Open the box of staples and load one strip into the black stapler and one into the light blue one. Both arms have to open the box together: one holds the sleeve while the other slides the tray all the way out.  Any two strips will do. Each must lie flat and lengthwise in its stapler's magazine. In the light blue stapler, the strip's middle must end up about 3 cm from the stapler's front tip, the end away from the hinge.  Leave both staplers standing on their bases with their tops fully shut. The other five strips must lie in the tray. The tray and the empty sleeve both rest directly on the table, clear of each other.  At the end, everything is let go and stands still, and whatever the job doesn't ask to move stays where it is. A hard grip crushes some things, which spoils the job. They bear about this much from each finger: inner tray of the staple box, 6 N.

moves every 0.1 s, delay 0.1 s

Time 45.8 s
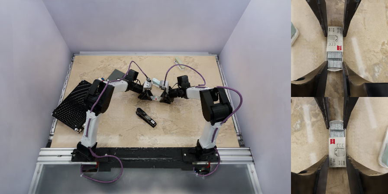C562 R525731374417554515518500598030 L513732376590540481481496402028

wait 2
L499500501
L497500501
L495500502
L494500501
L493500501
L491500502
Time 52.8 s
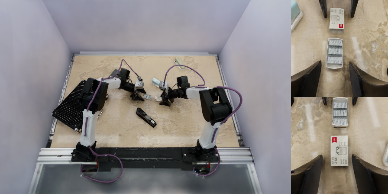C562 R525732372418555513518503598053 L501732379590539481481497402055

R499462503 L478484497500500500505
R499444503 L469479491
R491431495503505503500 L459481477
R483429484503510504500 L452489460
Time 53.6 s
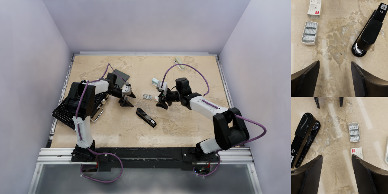C562 R517712356419552526529499596053 L483726365591539483483497402060

R458482471507538513492 L487502485
R464477482509539515492 L492502489
R480484501508533513494 L496502493
R493493513506526511500 L496502494
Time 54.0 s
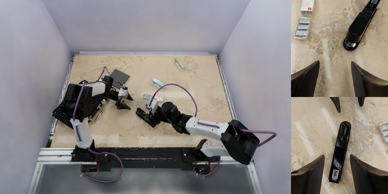C562 R502714336424548543548498587046 L480726362591539483482499402060

R501495521504519509500 L496502494
R501494518503513507500 L497502495
R498490513503508506500 L498502496
R497488510504506506500 L499501498
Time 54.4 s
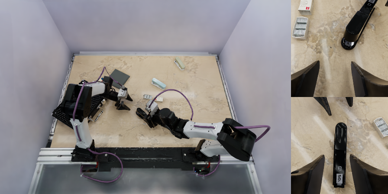C562 R502715338430544556561498579046 L479726361591538482481499402060

R498490508503505505500
R498492507503504504500
R499494505502503503500
R499497503
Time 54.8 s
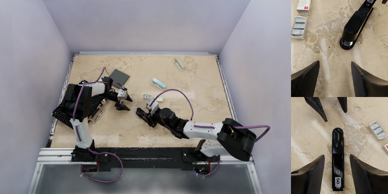C562 R502713340430541559565499576046 L479726360591538482481498402060

hold
hold
hold
hold
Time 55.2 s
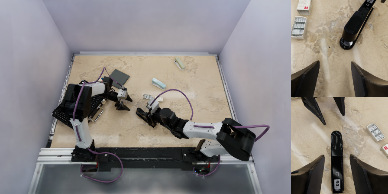C562 R502712341431539561566499575046 L479726360591538482481498402060

hold
R499510499
R498519498499498499500
R498526498
R498524499
R495516501502498503500
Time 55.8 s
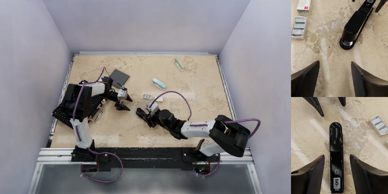C562 R503720340432543560566498575046 L479726360591538482481498402060

R494511502503498504500
R493502502503498505500
R493495502503498505500
R493490502503498505500
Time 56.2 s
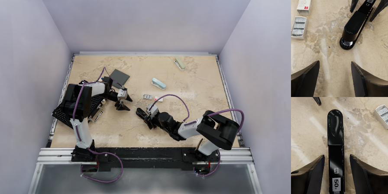C562 R503727340433544560566498575046 L479726360591538482481498402060

R494491502502498503500
R496495500501498502500
R497497500
R497497500
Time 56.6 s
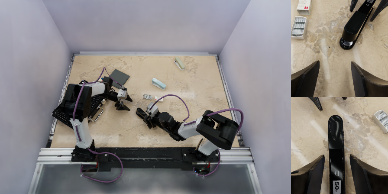C562 R502725341431541560566499575046 L479726360591538482481498402060

R498497500
R498498500
R499498501
R499498501
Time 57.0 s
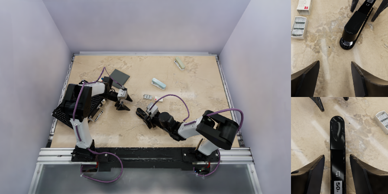C562 R501725340430540560565499576046 L479726360591538482481498402060

R499498501
R499498501
R499498501
R499498501
R499498501
R499498501
R499498501
R499498501501500500463
R499498501501500500463
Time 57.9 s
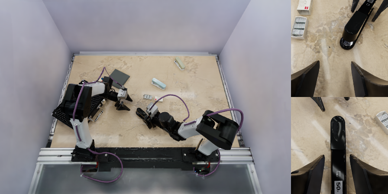C562 R501725340430540559565499576040 L479726360591538482481498402060

R499498501501500500475
R499498501500500500487
R499498501500500501487
R499498501500500500487
R499498500
R499498500
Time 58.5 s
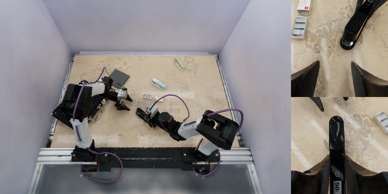C562 R502725341431540560565499576023 L479726360591538482481498402060

hold
hold
R500490500
R500482500
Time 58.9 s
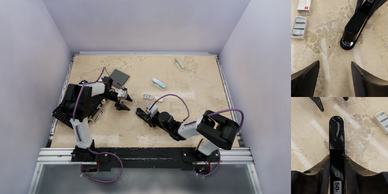C562 R502725341431541560565499576023 L479726360591538482481498402060

R502477509501491501490
R502475519501482502490
R505483529501472502490
R505492529501464501490
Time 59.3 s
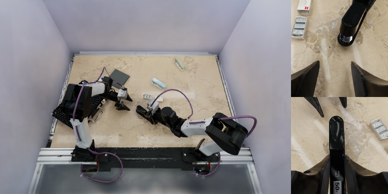C562 R504719345427541555560499580023 L479726360591538482481498402060

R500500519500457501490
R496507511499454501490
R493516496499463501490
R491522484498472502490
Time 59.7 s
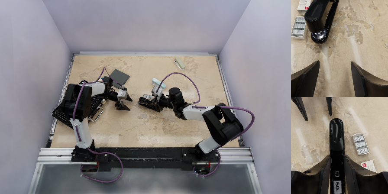C562 R508716361415539535537498593017 L479726360591538482481498402060

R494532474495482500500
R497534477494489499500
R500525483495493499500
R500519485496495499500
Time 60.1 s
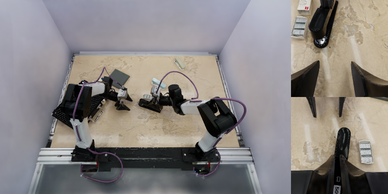C562 R505720359410538521522497598008 L479726360591538482481498402060

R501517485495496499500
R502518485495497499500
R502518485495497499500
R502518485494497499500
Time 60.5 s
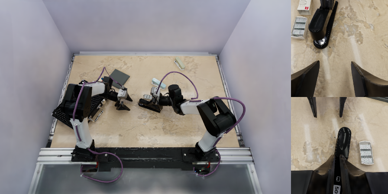C562 R505720359410537520521496598008 L479726360591538482481498402060

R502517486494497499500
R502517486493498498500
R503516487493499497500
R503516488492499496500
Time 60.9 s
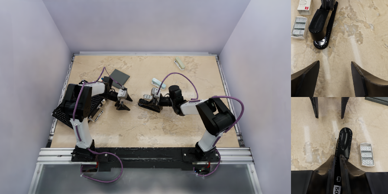C562 R505720359408535520519495598008 L479726360591538482481498402060

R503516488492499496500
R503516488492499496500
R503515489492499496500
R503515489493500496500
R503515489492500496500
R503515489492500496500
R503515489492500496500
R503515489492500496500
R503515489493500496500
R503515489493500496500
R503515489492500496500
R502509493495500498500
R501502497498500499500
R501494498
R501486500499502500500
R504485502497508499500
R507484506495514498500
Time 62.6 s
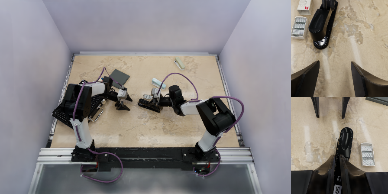C562 R505720358408535519518495598008 L479726360591538482481498402060

R508484509495517498500
R508482513496519499500
R506482515499515500537
R504482515502512501537
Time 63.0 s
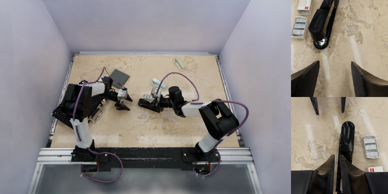C562 R507720356412541524527503596014 L479726360591538482481498402060

R502482515504509501526
R502482514505507502500
R502482513505507502500
R502482513505507502500
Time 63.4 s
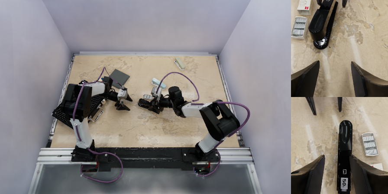C562 R507720357413542526531504595045 L479726360591538482481498402060

R501483512505505502500
R500485509504503502500
R499490507503501502500
R499494505
